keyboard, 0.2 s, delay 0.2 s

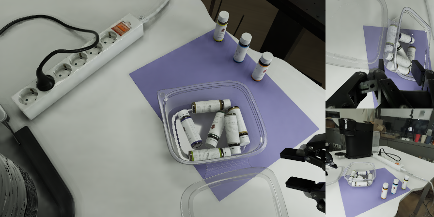R 199 444 125, -64 67 37, -28 -65 70, 46. Camera 555, 0 89 46, 100 0 0

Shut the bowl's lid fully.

> d10 f6 s8 i4 q7
